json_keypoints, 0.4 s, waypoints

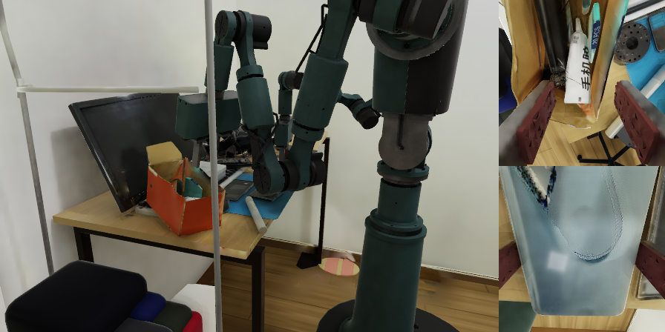R 403 -141 24, 0 0 -100, 27 -96 0, 77. L 363 369 164, 26 -6 -96, -20 -98 0, 38. Camera -93 964 381, 48 -83 -30, -87 -50 0
{"right": {"points": [403.1, -140.3, 144.3, 389.8, -93.9, 24.2, 416.0, -187.1, 24.4]}, "left": {"points": [331.9, 376.1, 279.3, 357.1, 340.9, 163.7, 369.0, 398.0, 163.6]}}

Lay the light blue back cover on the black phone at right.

{"right": {"points": [387.5, -226.9, 168.4, 386.6, -183.2, 48.5, 388.3, -269.8, 48.2]}, "left": {"points": [332.0, 376.1, 279.5, 357.3, 341.2, 163.9, 369.0, 397.7, 163.8]}}
